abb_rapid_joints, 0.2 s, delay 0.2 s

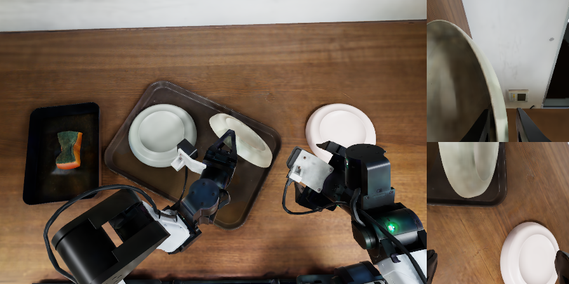R joints 11 44 36 -36 -7 -51, 243 -176 177, 66 25 -71, 72 -48 50, 89. L joints -51 104 25 75 -30 -89, 323 -11 155, 94 -34 -8, 6 -6 100, 20. Camera 14 15 890, 38 1 -93, -2 -100 -2
T_ROB_R: MoveAbsJ [10.9,44.5,35.5,-36.3,-6.9,-50.6], vmax, fine, tool0;
T_ROB_R: g_MoveTo 89.1;
T_ROB_L: MoveAbsJ [-50.9,103.6,24.7,75.0,-30.2,-88.6], vmax, fine, tool0;
T_ROB_L: g_MoveTo 20.3;

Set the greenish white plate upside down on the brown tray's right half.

T_ROB_R: g_MoveTo 90.2;
T_ROB_L: MoveAbsJ [-50.3,87.3,16.1,50.9,-29.9,-88.5], vmax, fine, tool0;
T_ROB_L: g_MoveTo 46.6;
